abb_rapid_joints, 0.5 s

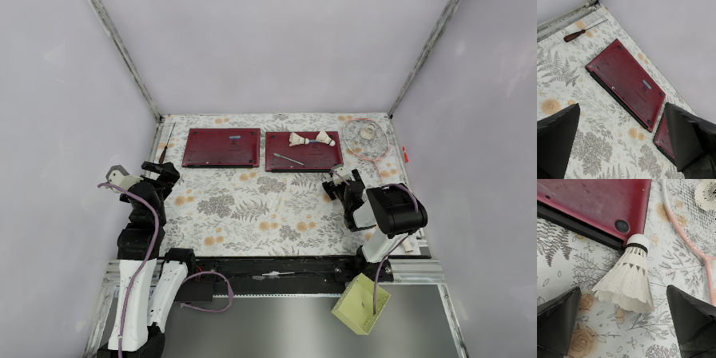R joints 9 97 12 65 7 -26, 350 -279 44, 94 5 -33, 20 -87 45, 86. L joints -4 28 49 -36 -26 -45, 220 344 314, 90 38 -22, 43 -66 61, 87. Camera -185 6 982, 50 2 -86, 0 -100 -2
T_ROB_R: MoveAbsJ [9.4,97.1,12.1,65.0,6.8,-26.5], vmax, fine, tool0;
T_ROB_R: g_MoveTo 86.1;
T_ROB_L: MoveAbsJ [-4.0,27.6,48.8,-35.7,-25.8,-45.3], vmax, fine, tool0;
T_ROB_L: g_MoveTo 87.0;

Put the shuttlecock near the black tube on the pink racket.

T_ROB_R: MoveAbsJ [9.4,100.8,11.9,69.5,7.6,-25.8], vmax, fine, tool0;
T_ROB_R: g_MoveTo 86.8;
